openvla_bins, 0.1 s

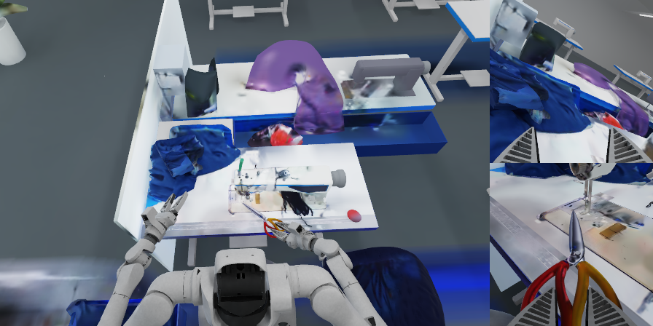R 150 320 1422, -61 -11 78, 64 -65 40, 31. L -310 155 1357, 33 -65 68, 82 -16 -54, 75. Camera 1415, -2 -54 -84

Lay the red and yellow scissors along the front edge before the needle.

121 126 130 127 121 116 0 134 131 123 128 126 141 161
